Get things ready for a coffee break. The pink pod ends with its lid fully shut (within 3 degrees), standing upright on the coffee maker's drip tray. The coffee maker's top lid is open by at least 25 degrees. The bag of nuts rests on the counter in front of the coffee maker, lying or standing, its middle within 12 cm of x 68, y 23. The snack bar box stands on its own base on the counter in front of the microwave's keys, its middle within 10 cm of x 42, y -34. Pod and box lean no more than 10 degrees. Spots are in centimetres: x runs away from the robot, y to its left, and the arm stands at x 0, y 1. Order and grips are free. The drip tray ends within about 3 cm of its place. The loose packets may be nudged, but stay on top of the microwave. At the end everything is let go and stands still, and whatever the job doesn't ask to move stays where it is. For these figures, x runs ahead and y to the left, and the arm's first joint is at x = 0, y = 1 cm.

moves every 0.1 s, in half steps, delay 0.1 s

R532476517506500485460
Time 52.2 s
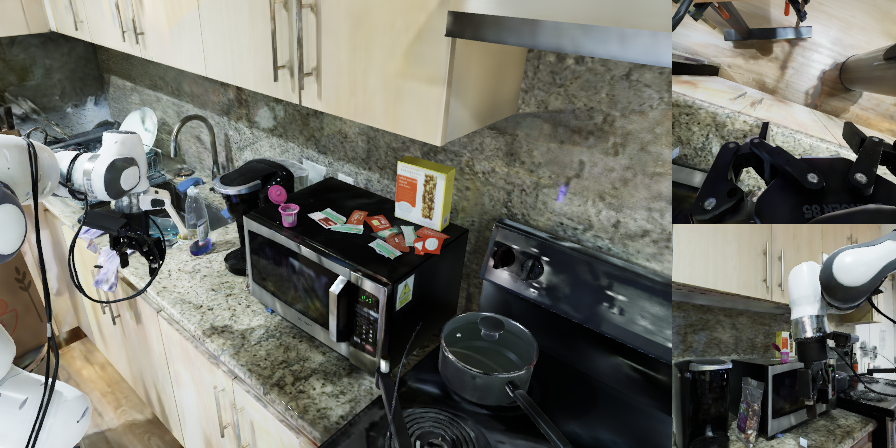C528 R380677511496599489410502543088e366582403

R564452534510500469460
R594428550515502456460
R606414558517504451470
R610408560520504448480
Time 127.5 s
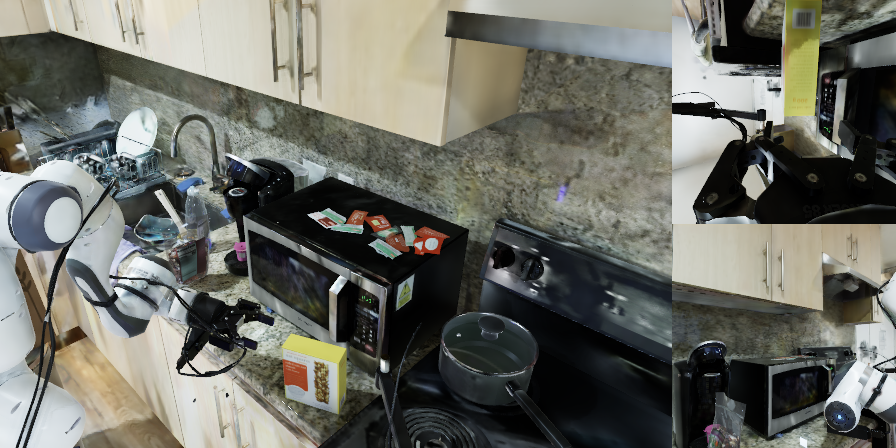C528 R462689471593514467534501594080e377586423

hold
hold
hold
hold
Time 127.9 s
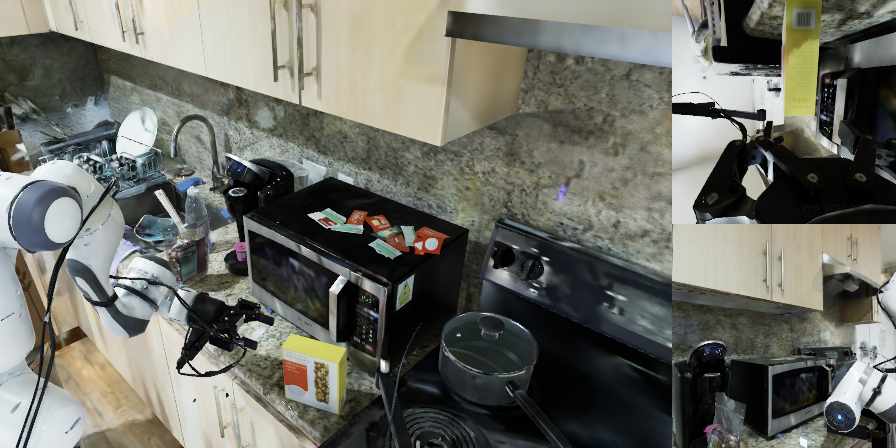C528 R462689471593514467534501594080e377586423

hold
hold
hold
hold
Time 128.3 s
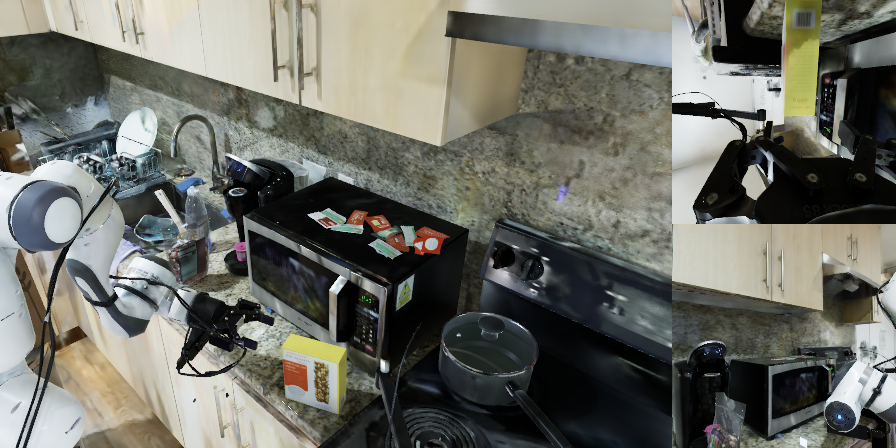C528 R462689471593514467534501594080e377586423

done
